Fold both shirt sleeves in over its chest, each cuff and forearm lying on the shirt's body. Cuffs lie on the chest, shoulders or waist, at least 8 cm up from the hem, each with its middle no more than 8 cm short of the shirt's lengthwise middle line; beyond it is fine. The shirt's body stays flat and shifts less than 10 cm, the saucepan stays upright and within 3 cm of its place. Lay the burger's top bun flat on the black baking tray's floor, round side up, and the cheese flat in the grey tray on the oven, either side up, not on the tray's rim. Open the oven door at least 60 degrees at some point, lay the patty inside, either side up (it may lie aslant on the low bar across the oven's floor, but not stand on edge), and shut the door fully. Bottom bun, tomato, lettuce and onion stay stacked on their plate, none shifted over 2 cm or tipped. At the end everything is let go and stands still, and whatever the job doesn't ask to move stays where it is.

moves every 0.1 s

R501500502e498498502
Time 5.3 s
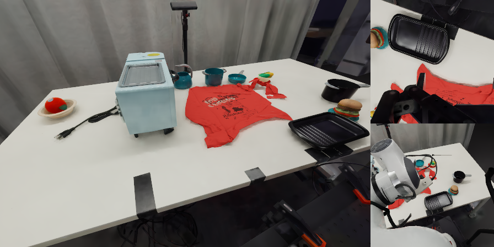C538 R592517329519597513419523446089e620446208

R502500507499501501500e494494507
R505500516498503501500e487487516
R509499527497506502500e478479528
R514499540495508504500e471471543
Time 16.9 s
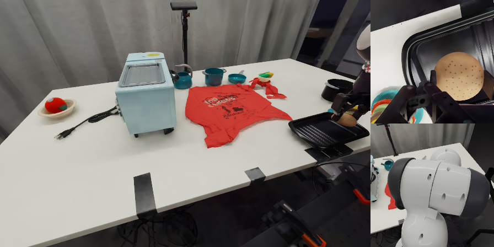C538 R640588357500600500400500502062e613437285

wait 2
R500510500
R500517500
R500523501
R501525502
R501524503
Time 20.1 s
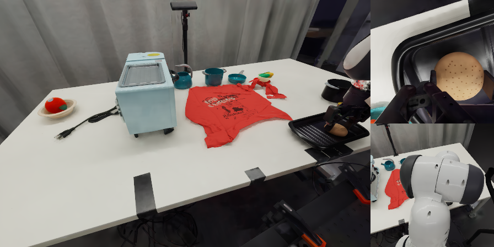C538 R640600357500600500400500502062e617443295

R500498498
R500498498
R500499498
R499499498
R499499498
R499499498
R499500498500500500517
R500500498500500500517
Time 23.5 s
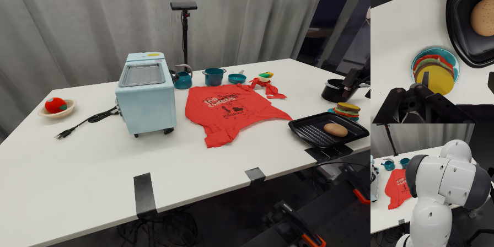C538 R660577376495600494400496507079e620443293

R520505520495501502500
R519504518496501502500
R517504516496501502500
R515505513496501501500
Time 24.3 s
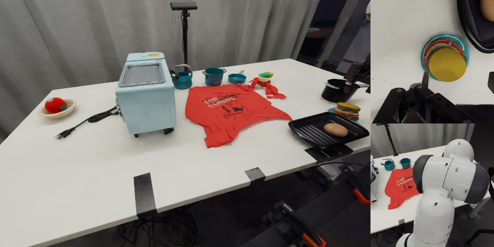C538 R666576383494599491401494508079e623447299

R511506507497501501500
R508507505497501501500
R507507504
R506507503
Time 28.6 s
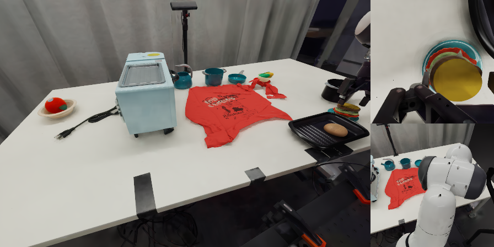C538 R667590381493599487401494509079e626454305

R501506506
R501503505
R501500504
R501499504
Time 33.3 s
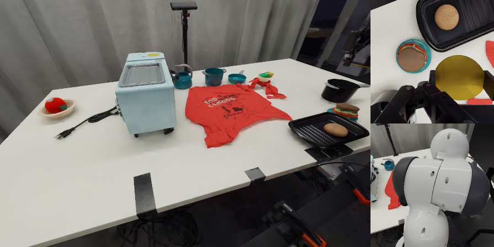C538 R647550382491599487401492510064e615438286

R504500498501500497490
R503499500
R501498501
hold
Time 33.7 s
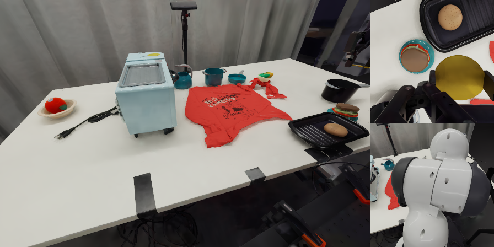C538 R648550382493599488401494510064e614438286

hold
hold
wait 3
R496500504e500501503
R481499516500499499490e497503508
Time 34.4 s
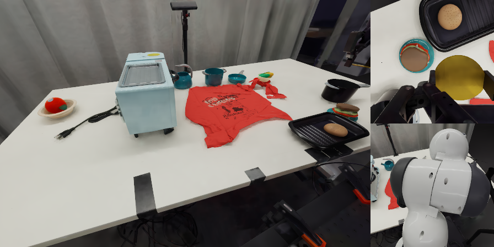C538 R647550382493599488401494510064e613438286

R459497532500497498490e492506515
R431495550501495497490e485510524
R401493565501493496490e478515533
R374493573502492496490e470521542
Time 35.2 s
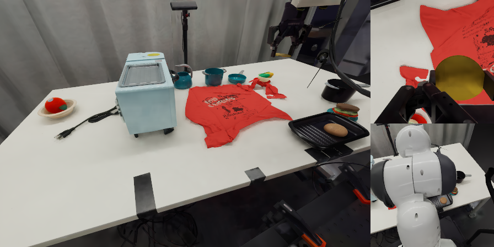C538 R593545406500600495400500499064e600442295

R367498525500494498490e459527532
R343497512500494498490e449531529
R379499507499496499490e459527524
R358499493500495499490e450531520
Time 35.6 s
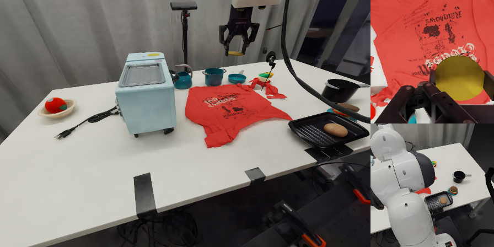C538 R543543408501600499400501491064e585448299

R347499477500494499490e444534515
R386500482499496499490e456529514
R374501466500495499490e450532508
R373501455500496500490e448533503
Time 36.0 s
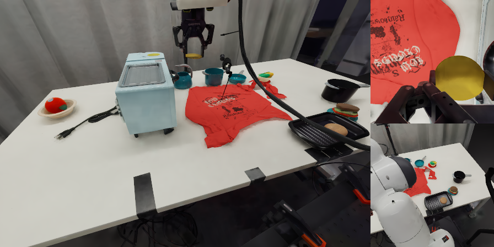C538 R502541397500600503401501485064e571453299

R368501442500496500490e446535498
R406502457499497499490e459530501
R421503458498498499490e463529499
R441504467498499500490e470526501
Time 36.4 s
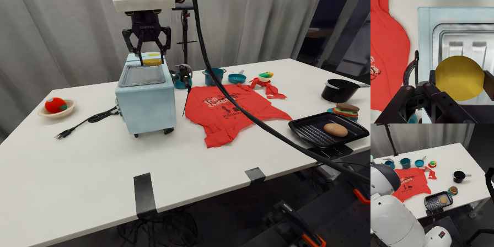C538 R469540379499600506402500481064e559458295

R456504477e477523503
R474505487497499499490e484519505
R489505496497500498490
R498505503497500498490
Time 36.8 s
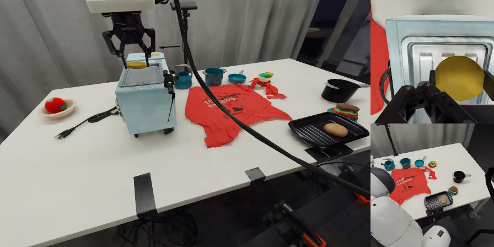C538 R460540373498600506402499480064e555460294

R501505504497501498490
R502505504497501498490
R502506503496500498490
R500504503497500499490
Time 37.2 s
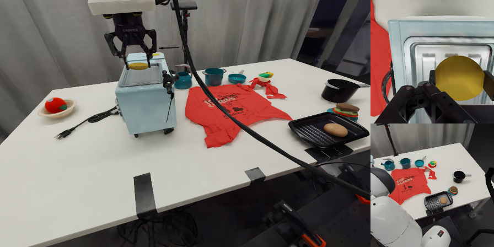C538 R461541373500600505402501480064e554462295

R497501503
R496498501
R497497499
R498497498
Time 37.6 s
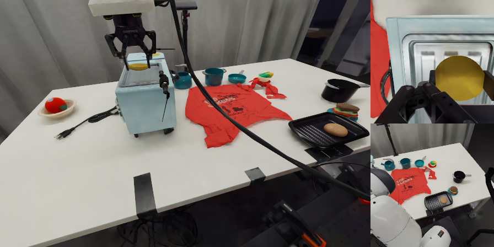C538 R460542374500600504402500481064e554464296

R500498498
hold
hold
hold
hold
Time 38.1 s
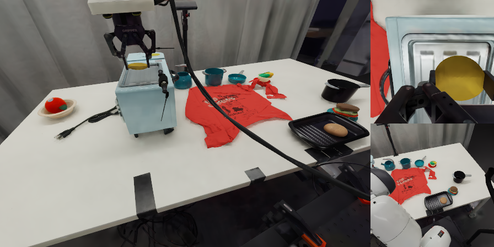C538 R460541374499600504402500480064e554464296

hold
hold
hold
hold
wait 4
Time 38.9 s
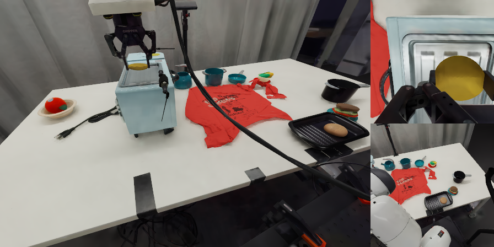C538 R460542374500600503402500480064e554464296

hold
hold
R500498499
hold
hold
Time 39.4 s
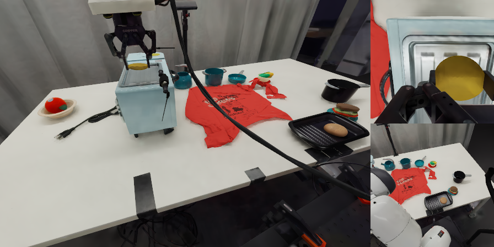C538 R461541374499600503402500480064e554463296

hold
hold
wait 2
R499509502
R499517502501498500490
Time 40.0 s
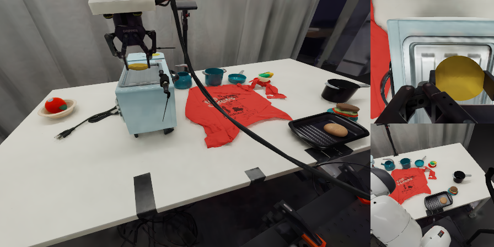C538 R461542373499600503402500480064e554463296

R499521502
R499521502
R498519503
R498516504
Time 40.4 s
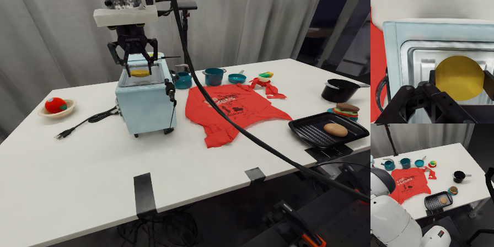C538 R461547373500600503402500478064e554463296

R497514505
R497513505
R496514505
R496514505
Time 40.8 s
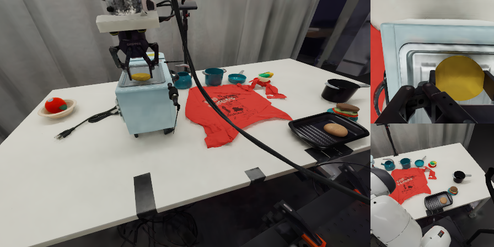C538 R461550372500600503402500478064e554463296

R496512506
R496509506
R496507506
R496506506
R496506506
R496506506
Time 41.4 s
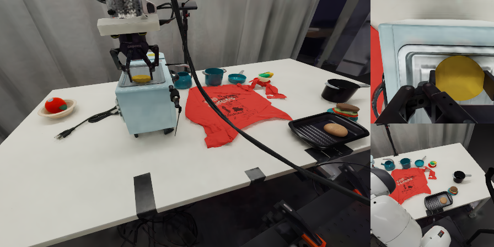C538 R461551372499600503402500478064e554463296

R496506506
R496506506
R497506505
R497506505
R497506505501499500514
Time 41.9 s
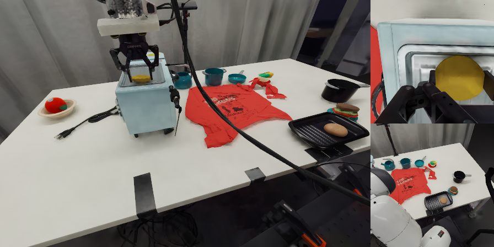C538 R461551373499600503402500478064e554464296

R497506505500499500512
R497506505500499500512
R498503504
R498497503
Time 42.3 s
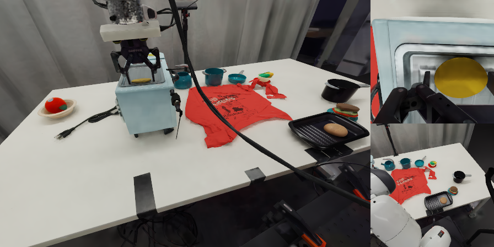C538 R461554374499600503403500478076e553465297

R498494502
R499495500
R501496499
R502498498
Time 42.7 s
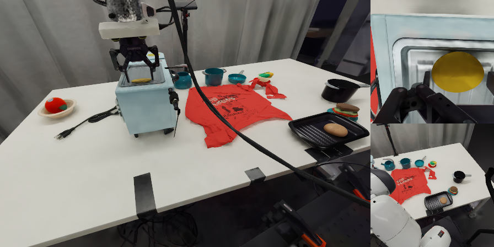C538 R460553375498600504403499477076e553465297

R502499497
R502500497
R502500498
R501500498
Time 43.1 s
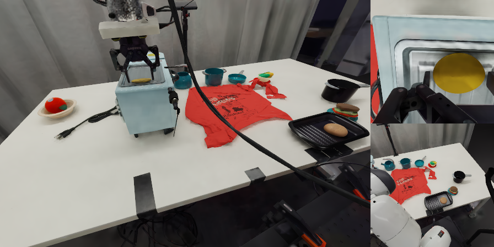C538 R460553374499600503403499477076e553465297

hold
hold
hold
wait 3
R500499500501500500477
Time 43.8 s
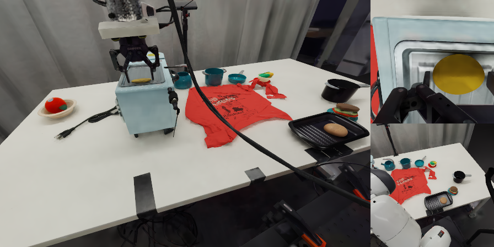C538 R460553374499600503403500477075e553465297

R501499500501500500477
R501499500501500500480
R501500500501500500490
R501500500500501500490
R500500500500501500490
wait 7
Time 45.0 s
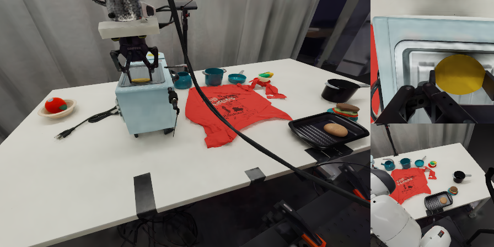C538 R460553374499600503403500477064e553465297

hold
R499496507
R498492513
R498492513
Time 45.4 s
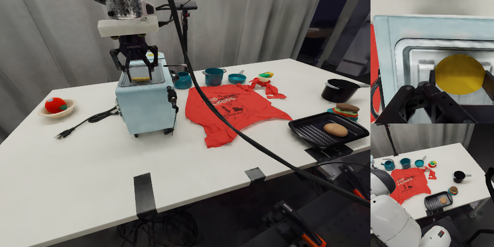C538 R460551375499600503402500478064e553466297

R497495517
R496500519
R495503519
R495504519
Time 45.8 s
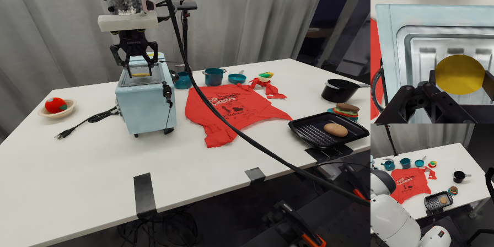C538 R460550378499600504402500480064e552468299

R495504516
R496505514
R496507513
R497508512500497499490
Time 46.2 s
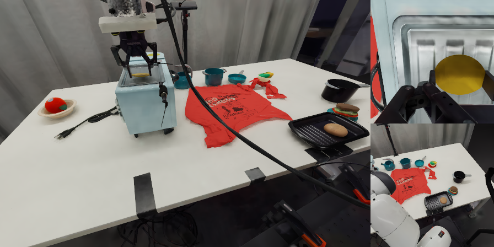C538 R459551381499600504402500480064e551472301

R498507511500497499490
R498505509500497500490
R499503508500497500490
R500502506500496500490
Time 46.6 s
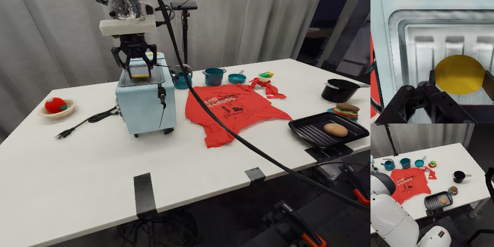C538 R458552382499600504402500481064e550475302

R500501506500496500490
R500501505500497500490
R501502504
R500502503
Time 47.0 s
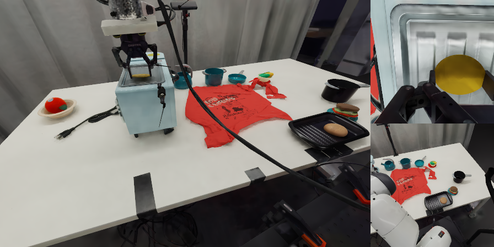C538 R458552383499600504402500478064e550475302

hold
hold
hold
hold
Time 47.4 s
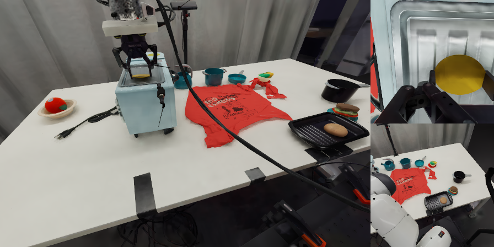C538 R458553384499600504403500478064e549476302

hold
hold
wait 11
R500500499500500500514
R500500499500500500512
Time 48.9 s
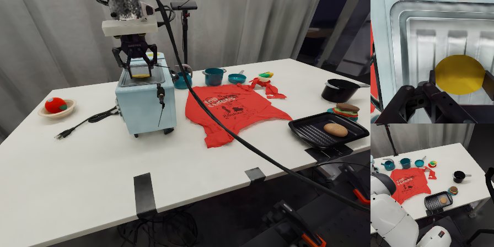C538 R458553384499600504403500478068e549476302

R501500499500500500512
hold
hold
hold
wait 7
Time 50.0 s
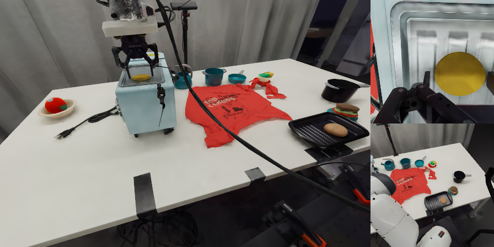C538 R458553384499600504403500478076e549476302

hold
hold
hold
hold
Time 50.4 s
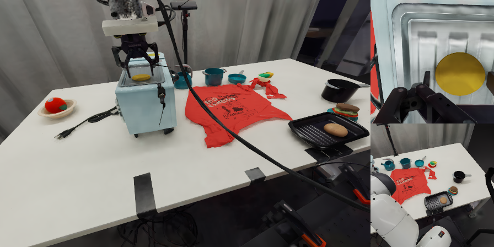C538 R459553383499600504403500478076e549476302

hold
hold
hold
hold
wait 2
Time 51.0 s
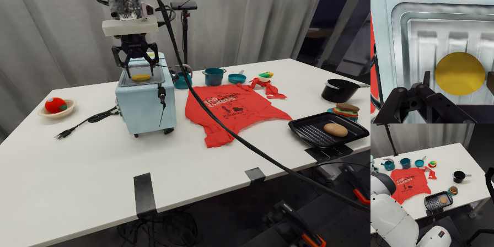C538 R458553384499600504403500478076e550475302

hold
R508484504499500500492
R516468507499500500492
R530470512498500499478
R541477514497499499484
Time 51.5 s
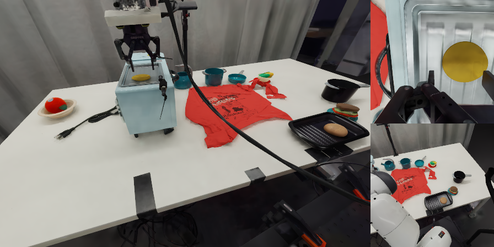C538 R462546387498600505402499479061e552473302

R548489514496499498486
R551499512496499498480
R549502511496499498483
R543502509497498499486
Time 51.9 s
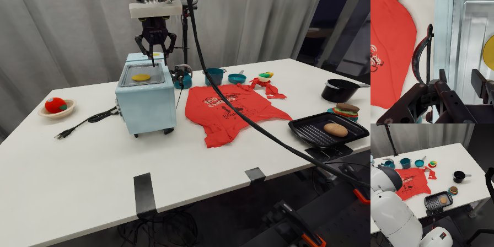C538 R476545393500600502402500479037e558467304

R532500506
R525503503499498500491
R519506502499498500490
R515508501499498500492
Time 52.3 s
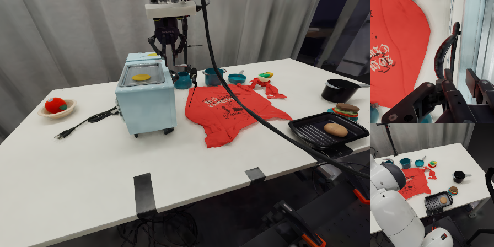C538 R485546396500600501402501479026e562464304

R512508502
R510506502
R508505502
R507503502
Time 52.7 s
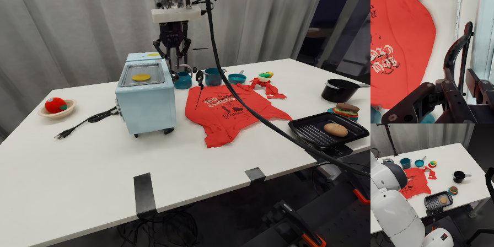C538 R488549397501600500402501479026e563463304

R507503502
R507503502
R505502501
R502500500
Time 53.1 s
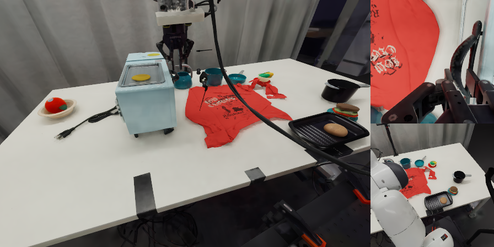C538 R490550397501600500402501479026e564463304

hold
R499498499
R498498500
R498498500
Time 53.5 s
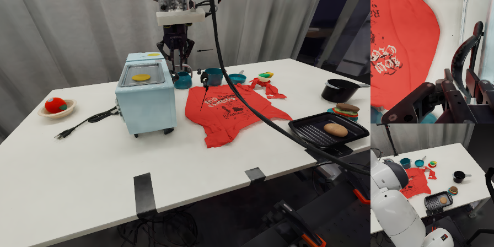C538 R491550397501600500402501479026e564462304

R498498500
hold
hold
hold
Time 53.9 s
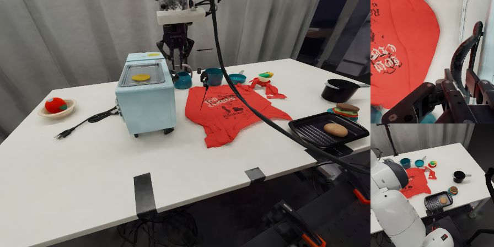C538 R490550397500600501403501478026e564462304

R498505500499503501500
R498509500499505500500
R499509500500505500500
R498512501500505500500
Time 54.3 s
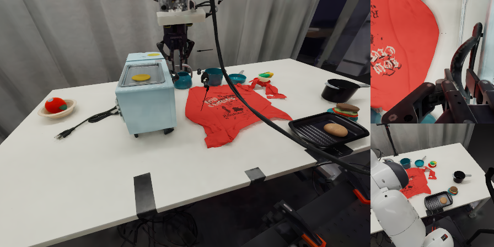C538 R490551397500600500402500479026e564462304

R498513502500504500500
R498511502500504500500
R498511503500504500500
R498511503500504500500
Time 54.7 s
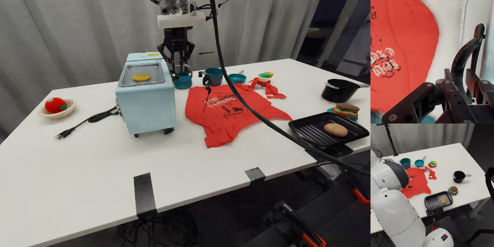C538 R491553397500600500402499479026e564462304

R498511503501503500500
R498511503501503499500
R498510502500503499500
R499509501500503499500
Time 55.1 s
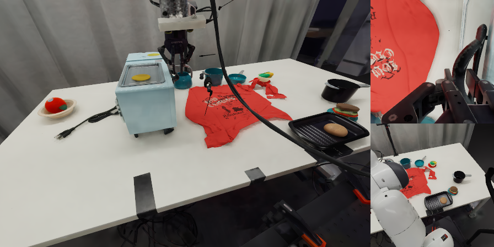C538 R491554397499600499402499480026e564462304

R498508502501503499500
R498507502501503499500
R498506502501503499500
R498505502500503499500
